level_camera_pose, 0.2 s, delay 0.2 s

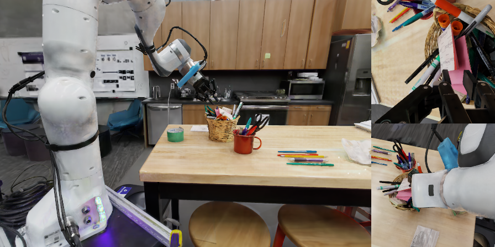R 137 138 901, 60 75 -28, -67 67 32, 25. Camera 323, 0 26 96, 100 1 0
R534535475560575472433567532025

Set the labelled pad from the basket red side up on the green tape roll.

R538540474560575472432566533025
